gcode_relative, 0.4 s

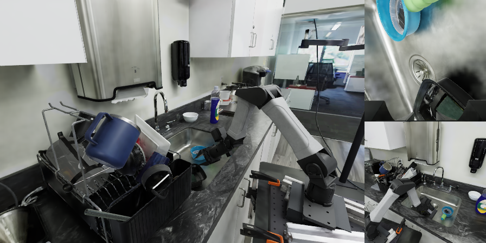R 486 -124 97, 70 -11 -70, -66 26 -70, 34. Camera 97 573 620, 53 -77 -35, -82 -57 -1

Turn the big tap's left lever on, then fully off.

G91 G1 X26.1 Y11.6 Z48.2 A-7.7 B-0.9 C6.0 S34.1
